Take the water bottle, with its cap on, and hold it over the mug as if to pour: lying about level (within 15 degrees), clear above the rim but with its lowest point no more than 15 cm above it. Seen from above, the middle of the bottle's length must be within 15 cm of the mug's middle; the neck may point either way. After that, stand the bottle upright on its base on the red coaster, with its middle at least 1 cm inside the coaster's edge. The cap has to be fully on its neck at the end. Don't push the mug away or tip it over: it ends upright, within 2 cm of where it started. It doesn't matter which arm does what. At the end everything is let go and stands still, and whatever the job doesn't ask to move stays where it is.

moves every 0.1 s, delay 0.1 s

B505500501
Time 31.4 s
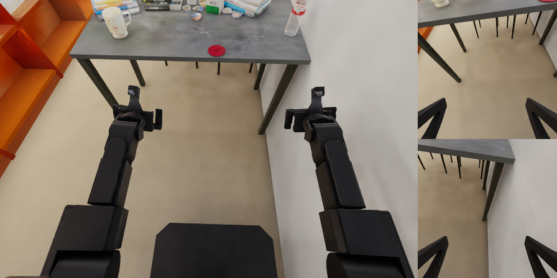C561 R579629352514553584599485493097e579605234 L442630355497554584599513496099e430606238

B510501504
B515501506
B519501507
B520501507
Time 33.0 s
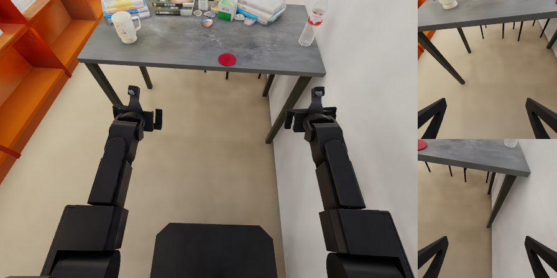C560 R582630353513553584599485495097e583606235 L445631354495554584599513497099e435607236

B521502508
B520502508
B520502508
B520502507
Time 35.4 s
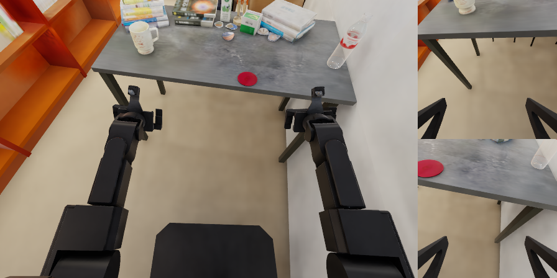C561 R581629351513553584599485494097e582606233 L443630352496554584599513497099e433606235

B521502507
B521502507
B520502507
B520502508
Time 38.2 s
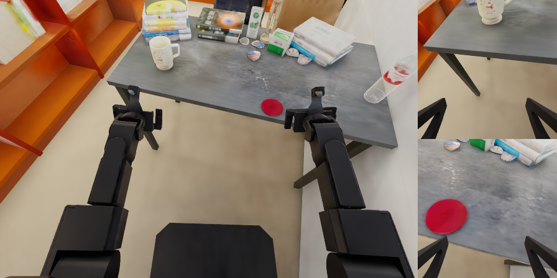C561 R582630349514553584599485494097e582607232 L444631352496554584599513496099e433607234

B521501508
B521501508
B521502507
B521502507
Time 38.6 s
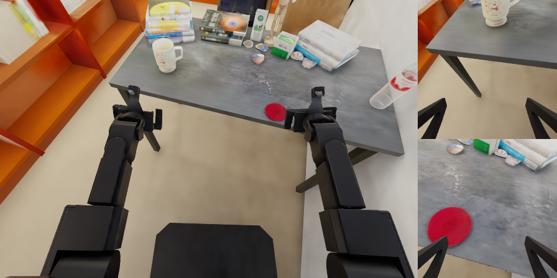C561 R580629352513553584599485494097e581606234 L443630354496554584599513497099e432607236

B520502507
B520502507
B520501508
B520501508
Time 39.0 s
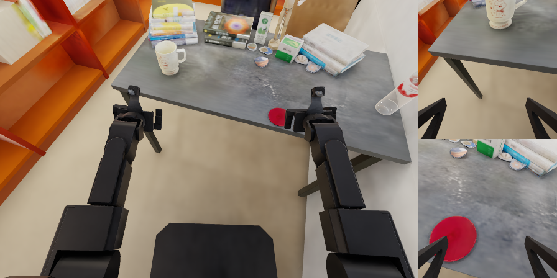C561 R579629351513553584599485494097e580605233 L441630352496554584599513497099e431606235

B520501508
B520502507
B521502507
B521502507
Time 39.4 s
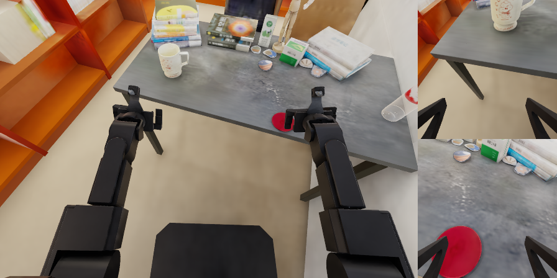C560 R582628352513553584599485494097e583605234 L445629354496554584599513496099e434605236

B521502508
B521501508
B520501508
B520501508
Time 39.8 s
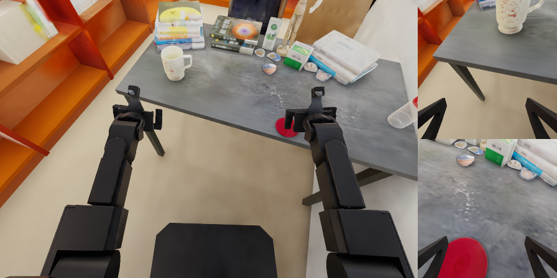C562 R578629351513553584599485494097e579606233 L441630353496554584599513497099e430607236

B520501507
B520502507
B521502507
B521502508
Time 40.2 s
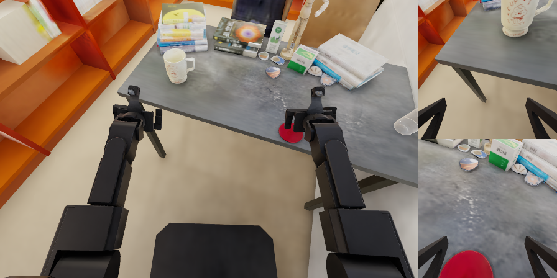C561 R576632351514553584599485494097e576609233 L439633353496554584599513496099e428609236

B521502508
B521501508
B520501508
B520501507
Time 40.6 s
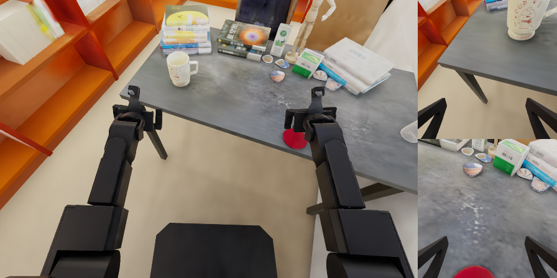C561 R580628352513553584599485494097e581605234 L442629354496554584599513497099e432606236

B520501507
B520502507
B521502508
B521502508
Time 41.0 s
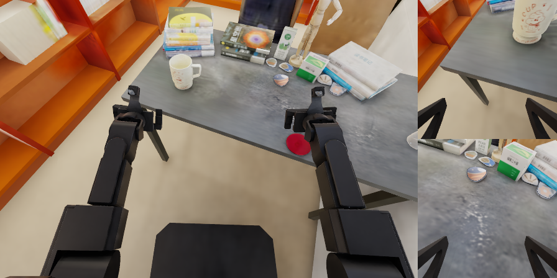C561 R578628351514553584599485493097e577605233 L440629354497554584599513496099e428605237

B521502508
B521501507
B520501507
B520501507
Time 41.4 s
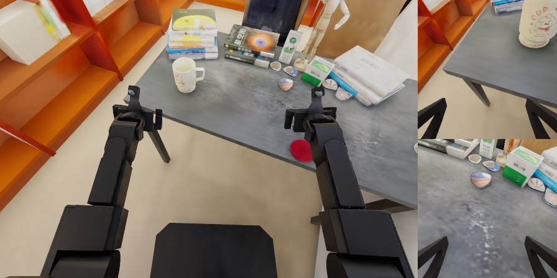C560 R585627350514553584599485493097e584604232 L447628353497554584599513496099e435604236

B520501507
B520502508
B521502508
B516501505
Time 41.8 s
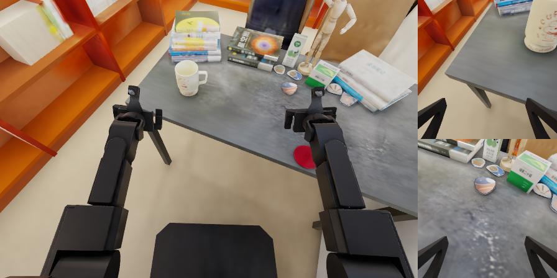C561 R581624349513553584599485494097e582601231 L444625351496554584599513497099e434602233

B511501503
B506501501
hold
hold
